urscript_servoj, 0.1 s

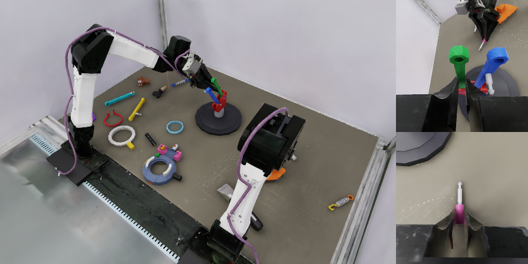R joints 2 110 51 18 -37 -31, 424 -200 19, 55 63 -54, 75 -66 1, 13. L joints -17 112 76 11 64 55, 439 25 176, 12 -97 -19, -86 0 -50, 11. Camera -230 -399 776, 54 42 -73, 60 -80 -1
servoj([0.0348, 1.9247, 0.8823, 0.3085, -0.6470, -0.5331]) # right
rq_move(216) # right
servoj([-0.2920, 1.9587, 1.3196, 0.1905, 1.1110, 0.9556]) # left
rq_move(223) # left

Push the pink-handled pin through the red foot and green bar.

servoj([0.0356, 1.9144, 0.8918, 0.2777, -0.6495, -0.5358]) # right
rq_move(255) # right
rq_move(255) # left
